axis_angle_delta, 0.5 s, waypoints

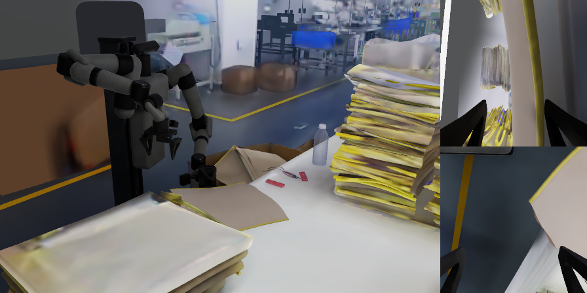R 236 -359 174, -5 2 -100, 100 1 -5, 89. L 386 -244 21, 57 -82 2, 1 -1 -100, 55. Camera 896 -1604 713, -31 89 -34, 94 33 0

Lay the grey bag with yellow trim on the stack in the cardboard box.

right position: 0.0 0.1 0.0; rotation: 0.26 -0.93 -0.27 0.5
left position: 0.5 -0.1 -0.3; rotation: 0.82 0.55 0.14 0.6; gripper: 0.0
